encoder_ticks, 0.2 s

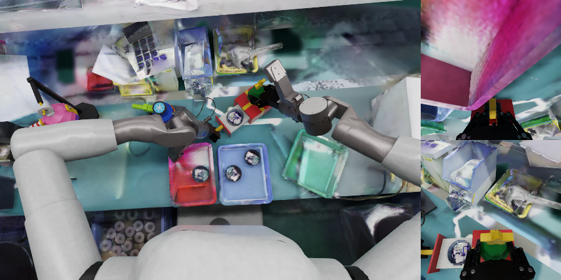R joints 80 59 -105 -106 83 19 -13, 510 -133 128, 60 45 -66, 61 -79 1, 50. L joints -80 33 107 -101 81 -41 -24, 397 14 39, 26 -33 -91, 79 61 0, 12. Camera 138 3 855, 27 4 -96, 1 -100 -4
2959,2717,852,844,2992,2269,1900,50,1141,2419,3270,896,2971,1581,1779,12

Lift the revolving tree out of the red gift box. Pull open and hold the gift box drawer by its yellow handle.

2958,2716,851,846,2991,2270,1900,14,1142,2421,3276,896,2966,1570,1780,0
